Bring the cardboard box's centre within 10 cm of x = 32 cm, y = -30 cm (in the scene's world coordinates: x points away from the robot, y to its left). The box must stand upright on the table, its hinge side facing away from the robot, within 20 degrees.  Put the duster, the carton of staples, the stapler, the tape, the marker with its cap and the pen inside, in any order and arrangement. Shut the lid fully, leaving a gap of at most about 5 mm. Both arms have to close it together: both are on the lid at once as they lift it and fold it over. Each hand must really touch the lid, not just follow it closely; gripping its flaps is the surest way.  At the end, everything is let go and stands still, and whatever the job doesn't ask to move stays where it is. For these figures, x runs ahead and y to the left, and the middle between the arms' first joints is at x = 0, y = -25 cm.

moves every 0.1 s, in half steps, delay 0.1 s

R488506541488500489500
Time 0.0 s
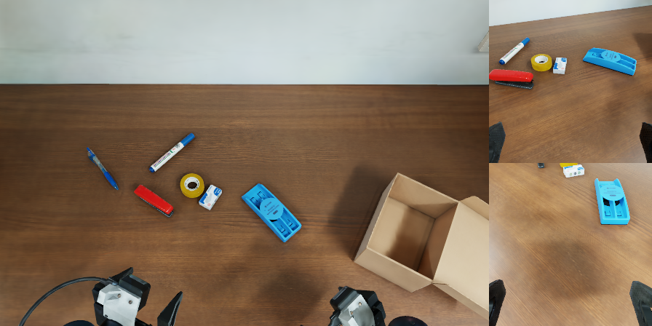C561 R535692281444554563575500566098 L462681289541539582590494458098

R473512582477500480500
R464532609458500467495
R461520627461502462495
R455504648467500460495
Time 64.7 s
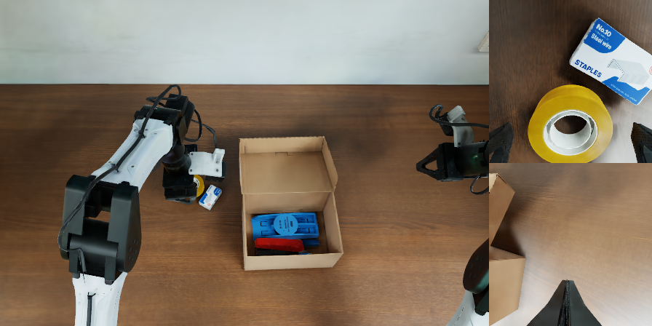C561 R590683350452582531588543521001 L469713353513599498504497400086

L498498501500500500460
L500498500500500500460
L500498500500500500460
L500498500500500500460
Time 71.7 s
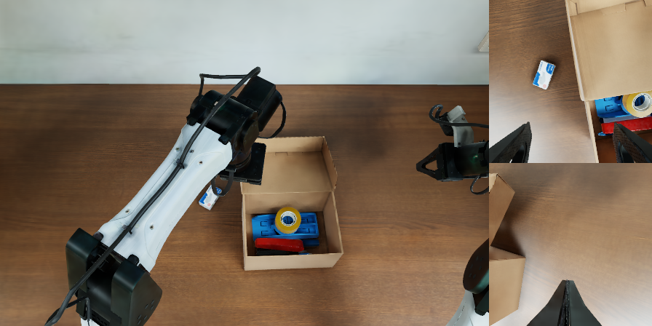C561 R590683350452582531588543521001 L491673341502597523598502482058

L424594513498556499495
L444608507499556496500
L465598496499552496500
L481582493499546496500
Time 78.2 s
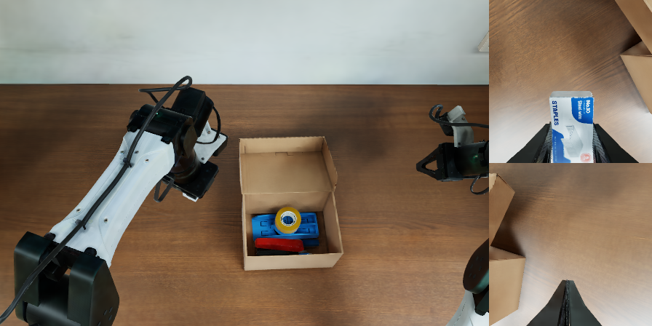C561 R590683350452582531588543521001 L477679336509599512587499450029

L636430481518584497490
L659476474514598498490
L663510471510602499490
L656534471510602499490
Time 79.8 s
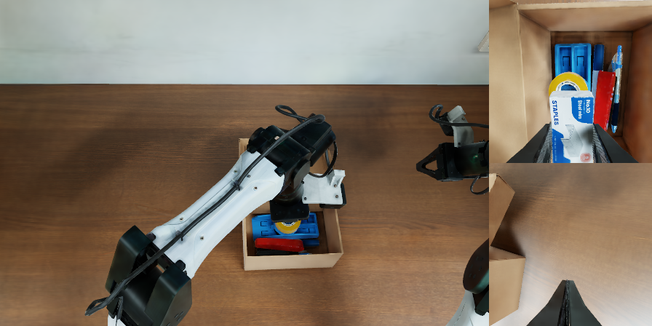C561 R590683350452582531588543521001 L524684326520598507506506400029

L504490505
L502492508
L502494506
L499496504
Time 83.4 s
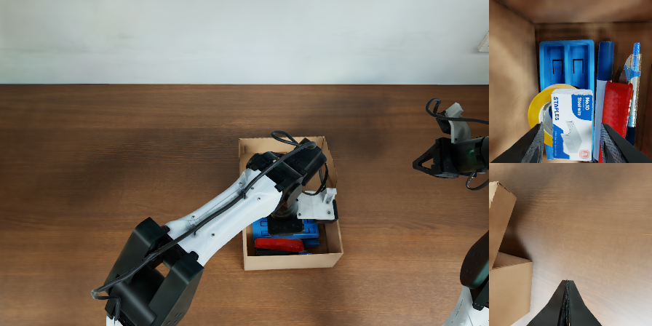C561 R585685353448581527585552506001 L524699325520598506505505400042

R406540548455556566500 L501376518502484493500
R406530550462558572500 L499366532502468487500
R401528545470556580500 L476388545490442482493
R391536533471554588500 L462410553478422475493
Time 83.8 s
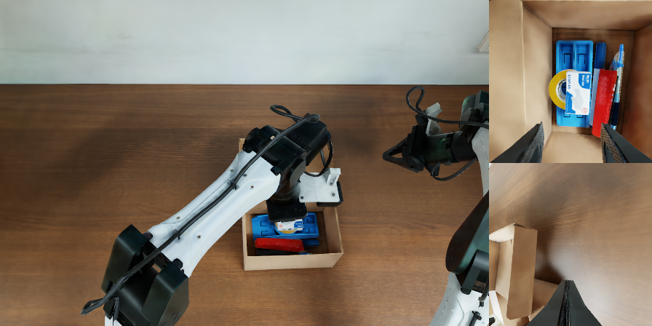C561 R573691363434567534564574478001 L521678328521597509517505402039

R389528521476548591500 L452444561463412467490
R393506512479544590500 L452472563452412460494
R421478495475528570500 L454510562442420453492
R449474476463514551500 L457530559437426446494
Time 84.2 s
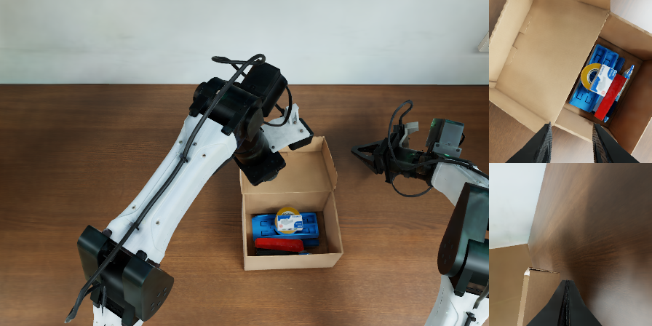C561 R560699370424539552527592471001 L508665340535593509558486420027

R476476482473506529500 L463540555432432441492
R487474491491502513500 L468544552429436438495
R488478493498498507500 L475564547424438435493
R490482495 L479570546424440435495
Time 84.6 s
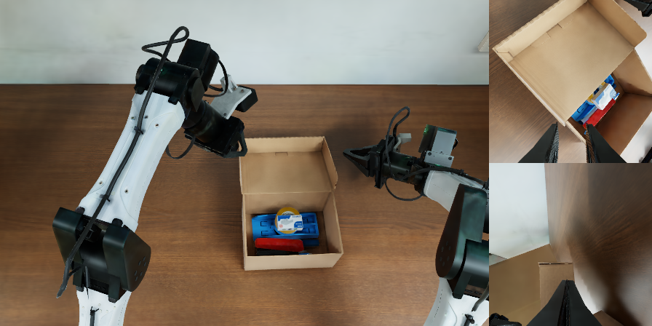C561 R558698368421536550515590459001 L496668352558581503573450454018

R491486497 L483578534421440434493
R493492496 L486586529421438434495
R493498498 L489596518421434434495
R495502497 L490590507425430433500
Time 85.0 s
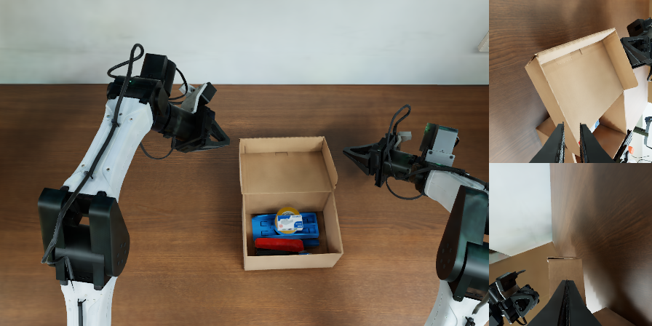C561 R557696368421534550514591460001 L490683362579561509561421494009

R498504499 L494574494435428432500
R499504498 L496558487443426432500
L502536472442450449500
L504532465438474467500
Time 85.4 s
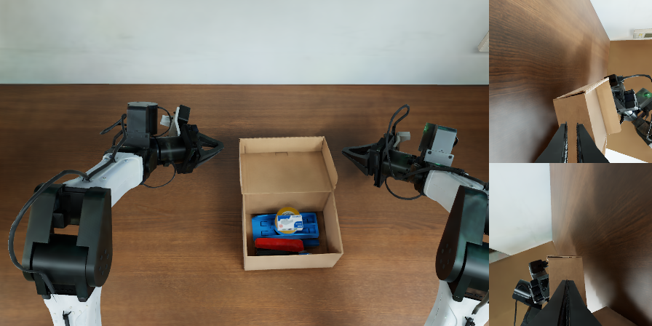C561 R557696368420535550514590460001 L488694365587537533535407514008

L504516480459490481500
L505500490482498489500
L505500490489500491500
L505502490492502494500
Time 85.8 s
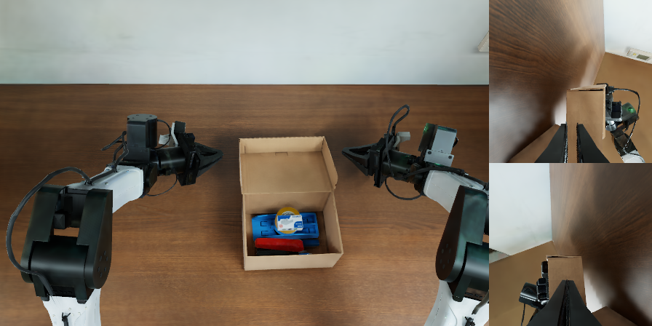C561 R557696367420535550514590460001 L488696363587536534524410535008

L505502490494504495500
L504502493
L503502495
L501504498
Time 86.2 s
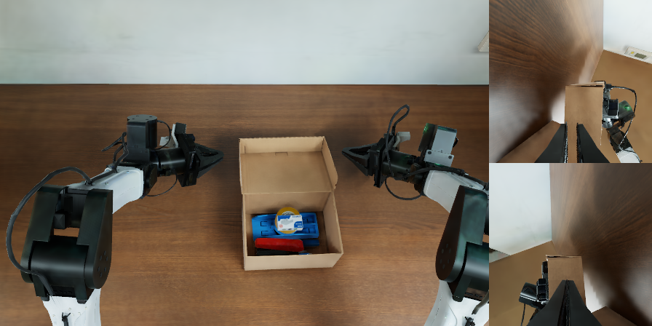C561 R557696367420535550515591460001 L488696362588535533522410537008

L501504498
hold
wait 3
R492500500 L509498503
R482500501500502500500 L520494504
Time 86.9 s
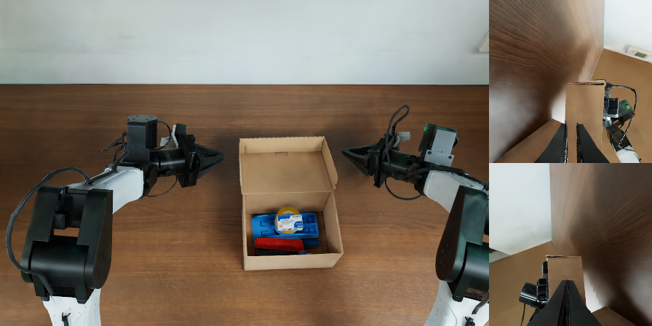C561 R556696367420535549515590460001 L488696362588535532522410537008

R473500502 L527492506
R474496504 L531490512
R478494505498506499500 L535490512
R483492507498506499500 L536490514
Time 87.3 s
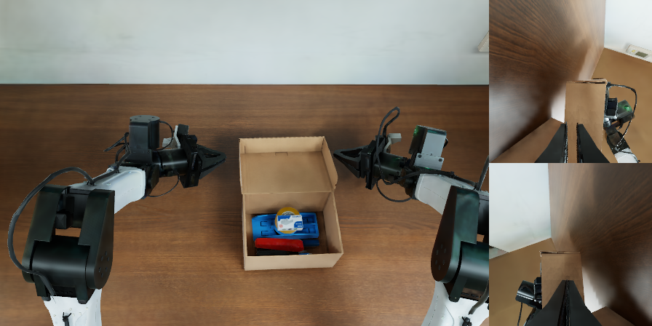C561 R551697367419534548515591461001 L490696361588535531522410539008

R485494507498506499500 L532488517
R488494508499506498500 L529490518
R490496507499506498500 L527492519
R490494507499506498500 L527492519
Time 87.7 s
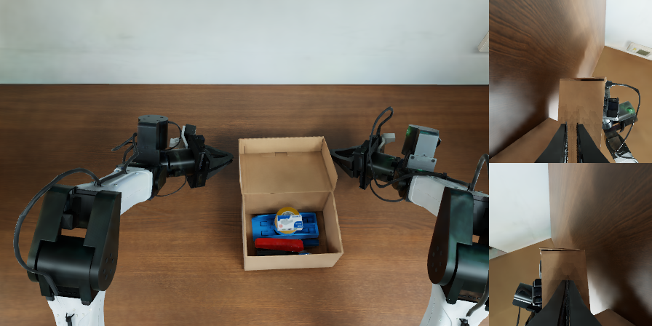C561 R548697367420534549515591461001 L494695361589535531522410539008

R487494506 L524494518
R487492504 L524496518
R489492504 L522496516
R489492504 L522494516
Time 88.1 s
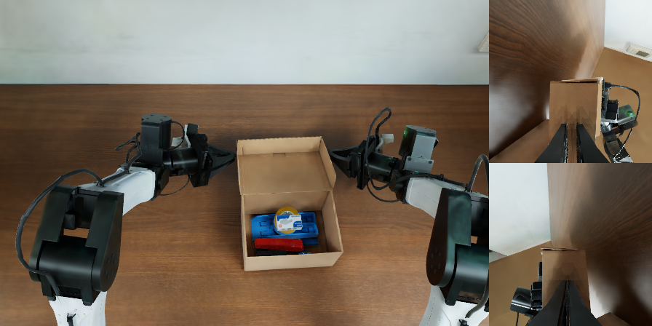C561 R548697367421535551515590460001 L495695362588535532522411539007

R489492504 L523494514
R489492504 L523494514
R490490503 L523494514
R490490503 L523494514
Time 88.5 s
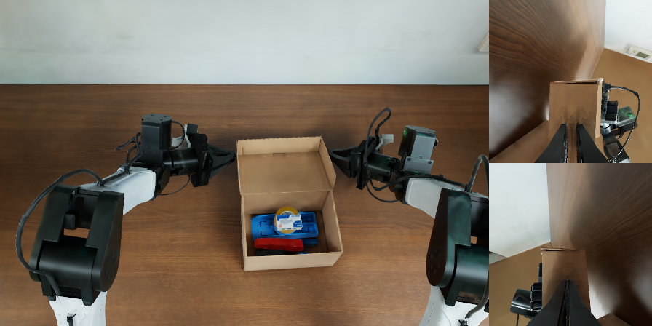C561 R548697367422536551515590460001 L495695362587536533522411539007

R488492502 L521496508
R487496500 L519500500
R486498496 L517504495499506498500
R486498496499494502500 L515504493498506499500
